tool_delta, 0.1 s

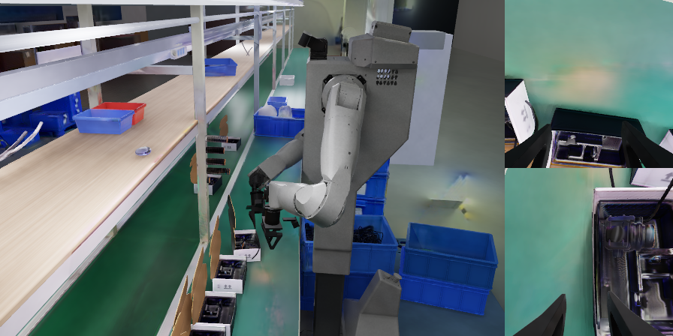R 30 921 1767, 7 81 -58, -99 0 -11, 34. L 71 868 1525, -4 100 -2, 11 -1 -99, 57. Camera 1019, 0 34 94, 100 0 0

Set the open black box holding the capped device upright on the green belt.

R501503501500499500501 L500500500500500500501
